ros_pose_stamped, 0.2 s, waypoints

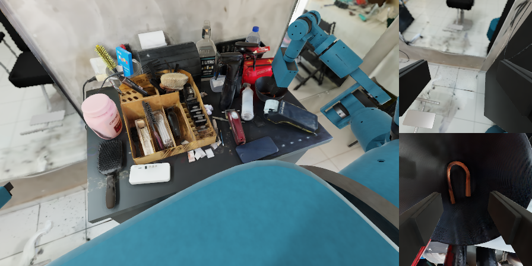R 469 -666 80, 11 1 -99, -86 50 -9, 50. L 544 420 43, 77 -1 -64, -1 -100 1, 72. Base. Head -30 54. Camera 53 -31 649, 50 -31 -81, -50 -87 2
right_pose: {position: {x: 0.4686, y: -0.6656, z: 0.0803}, orientation: {x: -0.499, y: 0.865, z: -0.025, w: 0.049}}
right_gripper: {position: 0.0505}
left_pose: {position: {x: 0.5437, y: 0.4203, z: 0.0426}, orientation: {x: 0.906, y: -0.002, z: 0.423, w: 0.005}}
left_gripper: {position: 0.0720}
base: {forward: 0.0000, left: 0.0000, turn_left: 0.000}
head: {pan: -0.522, tilt: 0.939}

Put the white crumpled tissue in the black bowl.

right_pose: {position: {x: 0.4532, y: -0.6574, z: 0.1081}, orientation: {x: -0.517, y: 0.854, z: -0.033, w: 0.045}}
right_gripper: {position: 0.0720}
left_pose: {position: {x: 0.5438, y: 0.4201, z: 0.0425}, orientation: {x: 0.906, y: -0.002, z: 0.423, w: 0.005}}
head: {pan: -0.521, tilt: 0.937}
